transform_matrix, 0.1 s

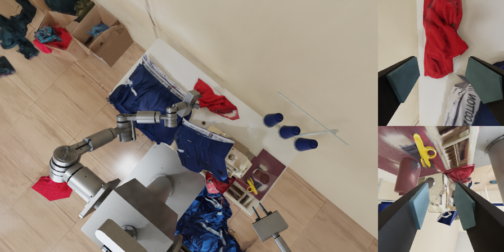R 357 -476 149, 31 70 -65, -92 40 -1, 34. L 627 171 91, 58 -15 -80, -81 -9 -58, 65. Camera 369 26 1308, 9 7 -99, 63 -78 0
right matrix: -0.255 -0.915 0.312 0.357 -0.594 0.403 0.696 -0.476 -0.763 -0.008 -0.646 0.149; gripper: 0.034
left matrix: -0.019 -0.813 0.582 0.627 -0.984 -0.088 -0.154 0.171 0.177 -0.576 -0.798 0.091; gripper: 0.065

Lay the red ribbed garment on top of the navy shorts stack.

right matrix: -0.255 -0.915 0.312 0.358 -0.594 0.403 0.696 -0.476 -0.763 -0.008 -0.647 0.149; gripper: 0.033
left matrix: -0.018 -0.814 0.581 0.628 -0.984 -0.088 -0.153 0.171 0.176 -0.575 -0.799 0.088; gripper: 0.066
